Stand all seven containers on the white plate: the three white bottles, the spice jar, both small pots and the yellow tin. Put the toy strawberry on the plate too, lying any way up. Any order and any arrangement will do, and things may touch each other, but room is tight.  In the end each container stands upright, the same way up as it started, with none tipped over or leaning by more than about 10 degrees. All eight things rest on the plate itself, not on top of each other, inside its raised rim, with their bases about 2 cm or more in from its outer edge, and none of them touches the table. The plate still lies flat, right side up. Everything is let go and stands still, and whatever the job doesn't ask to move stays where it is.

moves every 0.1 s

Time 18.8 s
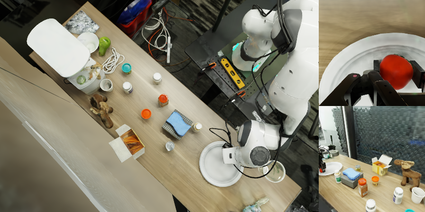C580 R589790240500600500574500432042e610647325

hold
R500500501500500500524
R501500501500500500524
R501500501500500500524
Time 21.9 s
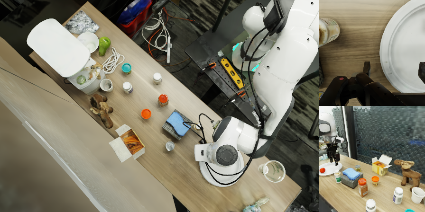C580 R561772245506600504571499429066e603644332

R466494521505502496500
R472494516504502497500
R469495516504502497500
R468496516504501497500
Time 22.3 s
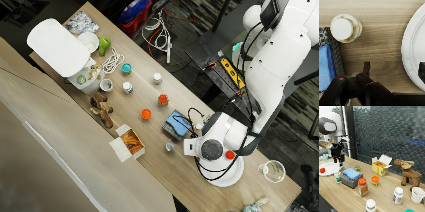C580 R552771251509599507570499428066e600644333

R463496519504501496500
R470498513504501497500
R468499514504502497500
R466500515505502497500
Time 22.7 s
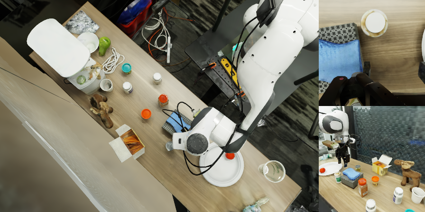C580 R541770258512599509568498427066e597645334

R461500517505502496500
R469501512504502497500
R466501513504502497500
R465501514505502497500
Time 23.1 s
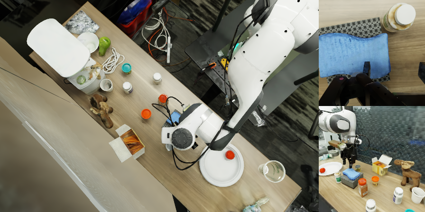C580 R533769263515598511567498426066e593646334

R460500517505502496500
R468500512505501497500
R466501513505501497500
R464501514505501497500
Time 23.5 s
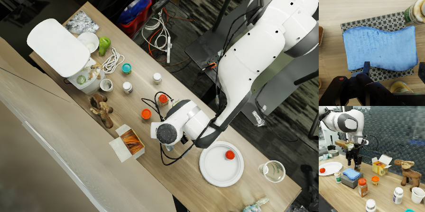C580 R523769270518597513566498425066e589648333

R459500518505502496500
R466500513504502497500
R464500514505502497500
R463500515505502497500
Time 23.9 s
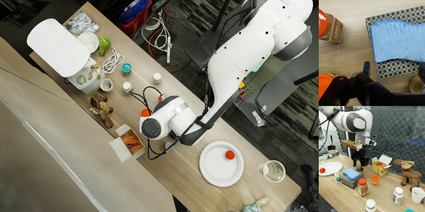C580 R513768276521596515564498424066e584651333

R459500517506502496500
R466501513505501497500
R464502514505502497500
R463502514505502497500
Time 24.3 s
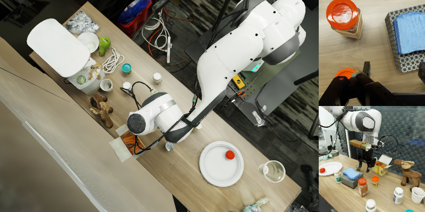C580 R505768281524595517563498423066e579655332

R462501515505502497500
R465501513505501497500
R469502511504501498500
R474503508504501498500
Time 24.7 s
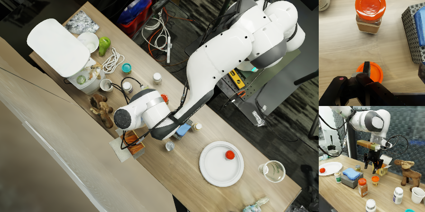C580 R495767287527594519562498422066e573660331

R478503506504501498500
R481503505504501499500
R483503504504501499500
R485502504504501499500
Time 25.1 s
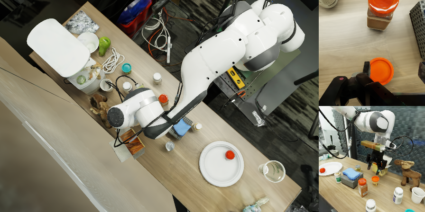C580 R491768289529594520562498421066e570663330

R488501502504501499500
R490504502504501499500
R491506502503501499500
R491509502503501499500
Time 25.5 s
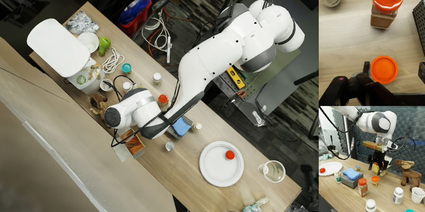C580 R489769289529593520561498421066e568665330

R492507502503501499500
R493505501503501500500
R495502500503500500500
R496500500503500500500
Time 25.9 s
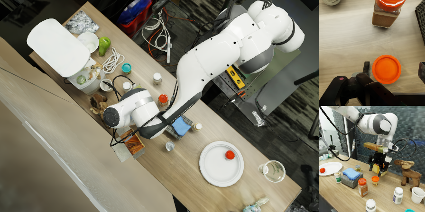C580 R488770290530593520561498421066e567666329

R496500500503500500500
R496500500503501500500
R496501500503501500500
R497501500
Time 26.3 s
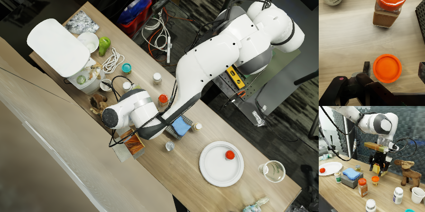C580 R487770290530593521561498421066e567667329

R498501500
hold
hold
hold
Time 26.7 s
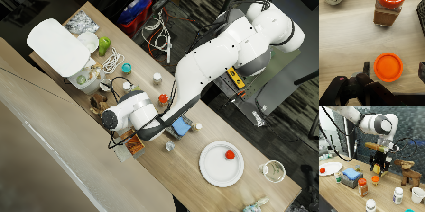C580 R487770289530593523561499421066e566669328

hold
hold
hold
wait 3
R501505501500499500509
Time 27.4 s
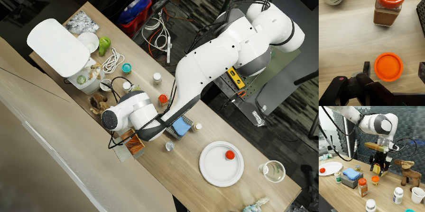C580 R487770289530593523560500420067e566669328

R501511501500499500509
R501519500500499500507
R500524500
R499526499
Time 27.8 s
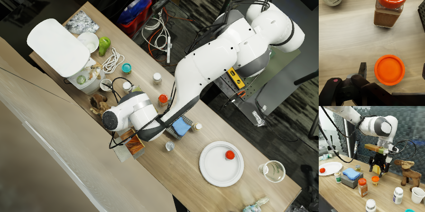C580 R488773290531592524560500420075e566670328

R498523498
R498520497
R498517496
R498515496
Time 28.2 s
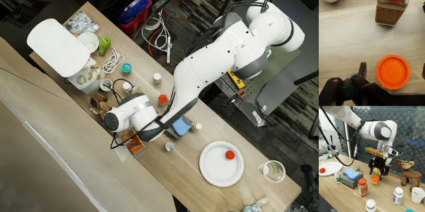C580 R488778291531592525561501420075e565672327

R498515496498500502500
R498513496498500502500
R498513496
R498513495
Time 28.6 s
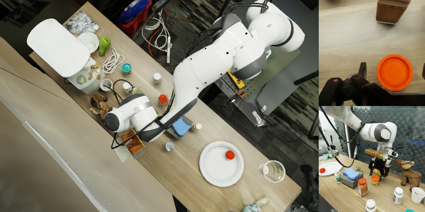C580 R487780291531592525561501421075e565673326

R499512495497500502500
R499510495497500501500
R499508495
R499507495
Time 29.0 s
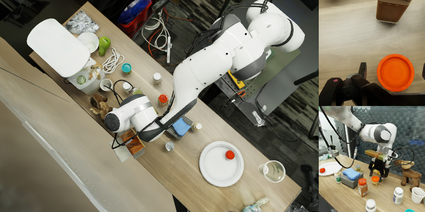C580 R487781291531592525561501421075e565673326

R499506495
R499506495
R499506496
R500504497
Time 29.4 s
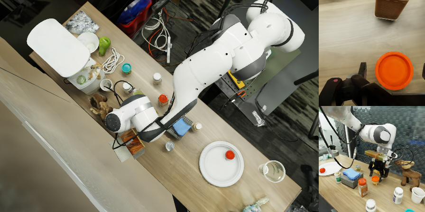C580 R487783290530592524561501421075e565673326

R500502499
hold
hold
hold
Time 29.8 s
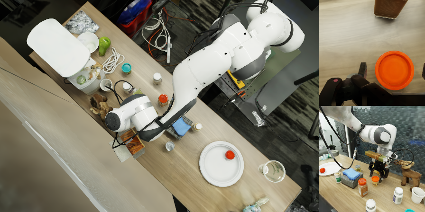C580 R487783290530593523560500420075e564673326

hold
R500499500500499500460
R500499500500499500460
R500499500500499500460
